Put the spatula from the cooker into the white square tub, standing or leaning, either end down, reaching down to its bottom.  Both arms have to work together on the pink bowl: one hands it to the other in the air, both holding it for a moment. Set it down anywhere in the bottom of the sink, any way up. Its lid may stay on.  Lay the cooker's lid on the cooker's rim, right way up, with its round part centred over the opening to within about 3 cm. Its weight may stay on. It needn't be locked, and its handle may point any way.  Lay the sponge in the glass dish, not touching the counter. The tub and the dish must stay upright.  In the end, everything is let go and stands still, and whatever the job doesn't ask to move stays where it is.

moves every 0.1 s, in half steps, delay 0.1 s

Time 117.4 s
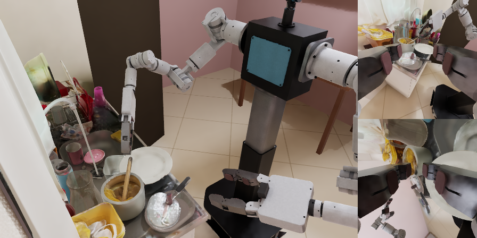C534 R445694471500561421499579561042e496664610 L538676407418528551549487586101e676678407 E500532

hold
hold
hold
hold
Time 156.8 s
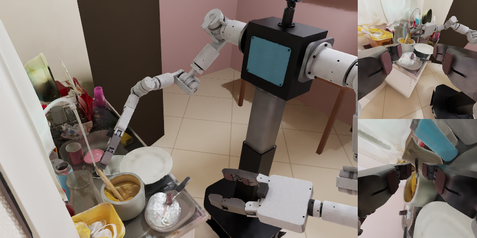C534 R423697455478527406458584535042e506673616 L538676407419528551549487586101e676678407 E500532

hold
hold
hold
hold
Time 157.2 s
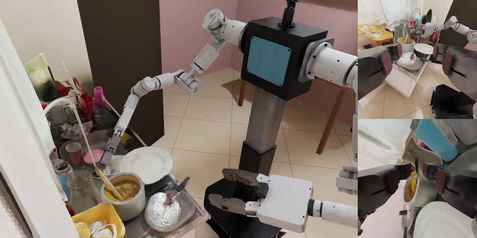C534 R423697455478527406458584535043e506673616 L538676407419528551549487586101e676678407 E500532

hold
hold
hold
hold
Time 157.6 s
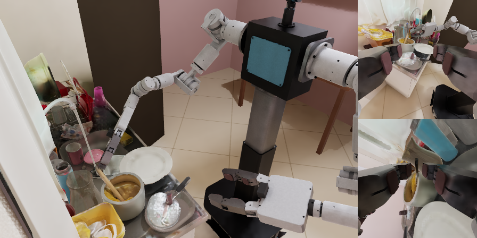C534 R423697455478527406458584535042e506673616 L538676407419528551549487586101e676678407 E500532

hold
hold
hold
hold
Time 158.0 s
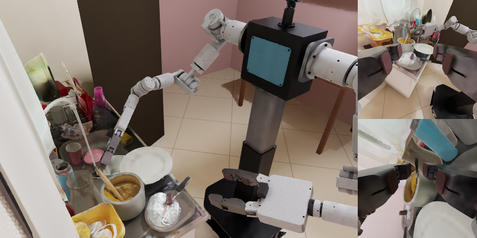C534 R423697455478527406458584535043e506673616 L538676407419528551549487586101e676678407 E500532

hold
hold
hold
hold
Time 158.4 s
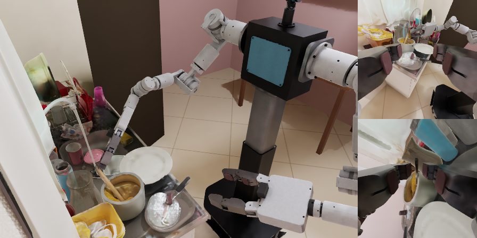C534 R423697455478527406458584535042e506673616 L538676407419528551549487586101e676678407 E500532

hold
hold
hold
hold
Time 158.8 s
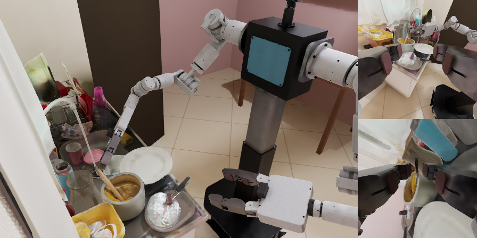C534 R423697455478527406458584535043e506673616 L538676407419528551549487586101e676678407 E500532

hold
hold
hold
hold
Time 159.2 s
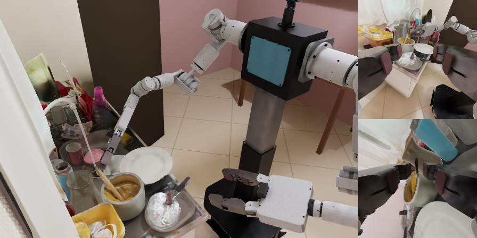C534 R423697455478527406458584535042e506673616 L538676407419528551549487586101e676678407 E500532

hold
hold
hold
hold
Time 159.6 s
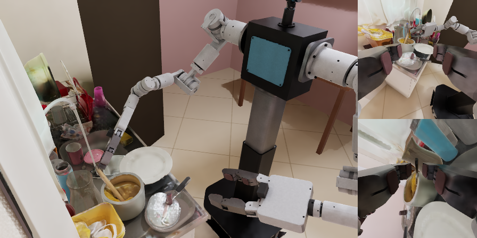C534 R423697455478527406458584535044e506673616 L538676407419528551549487586101e676678407 E500532

hold
hold
hold
hold
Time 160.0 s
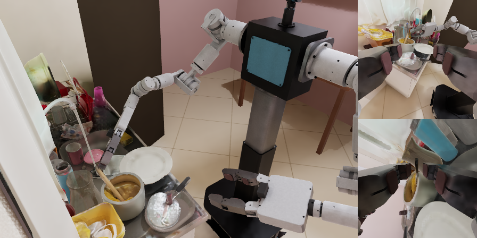C534 R423697455478527406458584535043e506673616 L538676407419528551549487586101e676678407 E500532

hold
hold
hold
hold
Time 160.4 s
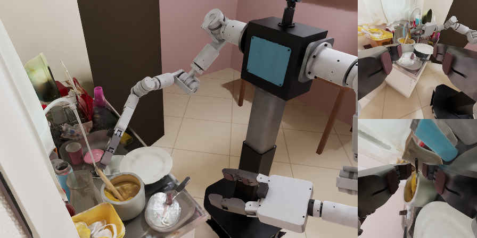C534 R423697455478527406458584535042e506673616 L538676407419528551549487586101e676678407 E500532

hold
hold
hold
hold
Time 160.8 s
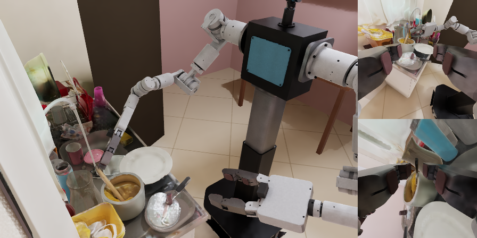C534 R423697455478527406458584535043e506673616 L538676407419528551549487586101e676678407 E500532

hold
hold
hold
hold
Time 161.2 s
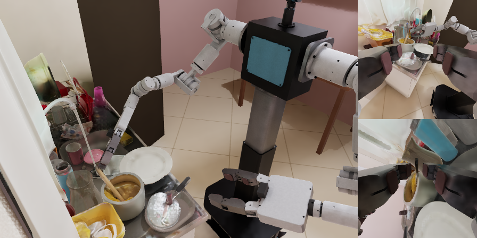C534 R423697455478527406458584535042e506673616 L538676407419528551549487586101e676678407 E500532

hold
hold
hold
hold
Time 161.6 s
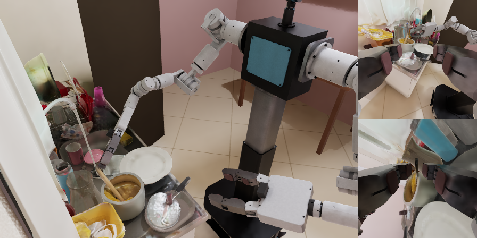C534 R423697455478527406458584535043e506673616 L538676407419528551549487586101e676678407 E500532

hold
hold
hold
hold
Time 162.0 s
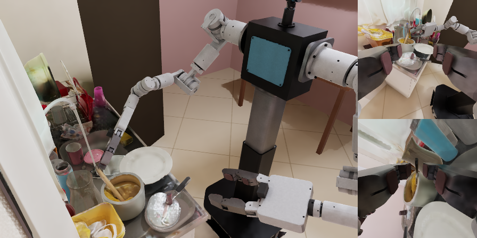C534 R423697455478527406458584535043e506673616 L538676407419528551549487586101e676678407 E500532

hold
hold
hold
hold
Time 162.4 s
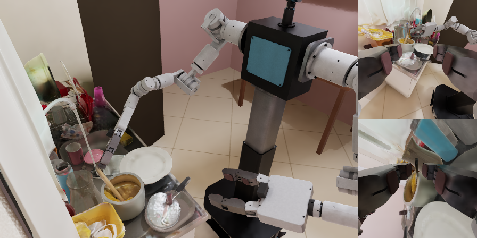C534 R423697455478527406458584535042e506673616 L538676407419528551549487586101e676678407 E500532

hold
hold
hold
hold
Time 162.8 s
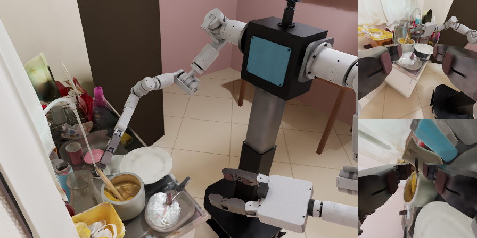C534 R423697455478527406458584535043e506673616 L538676407419528551549487586101e676678407 E500532

hold
hold
hold
hold
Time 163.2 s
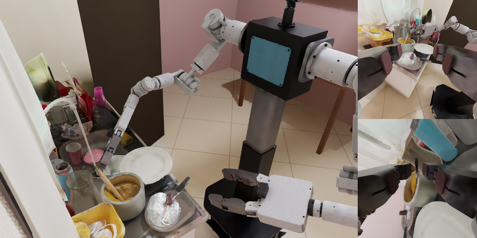C534 R423697455478527406458584535042e506673616 L538676407419528551549487586101e676678407 E500532

hold
hold
hold
hold
